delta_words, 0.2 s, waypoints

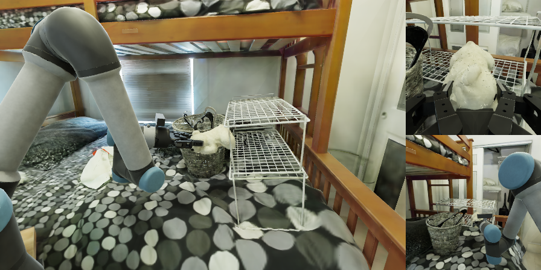R -25 244 722, 95 18 26, 27 0 -96, 57. Camera 502, 0 30 96, 100 2 0

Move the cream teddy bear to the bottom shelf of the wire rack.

R right 152 down 38 away 6 tipaway 0 close 40
